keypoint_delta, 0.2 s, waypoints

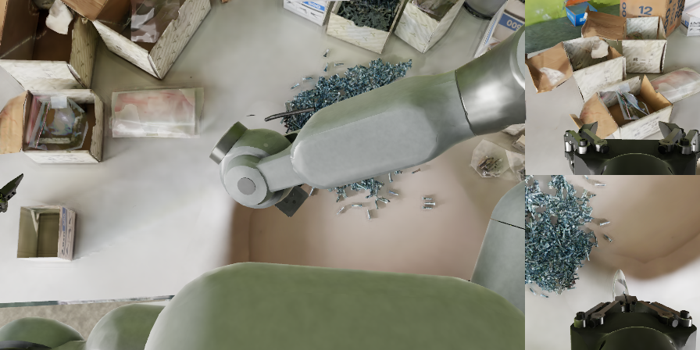R -13 921 221, -2 97 25, -62 18 -76, 2. L -453 876 213, 33 61 72, 90 3 -43, 89. Camera 1021, 0 98 22, 100 0 0

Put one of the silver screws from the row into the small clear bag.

R494507505496499501503498507
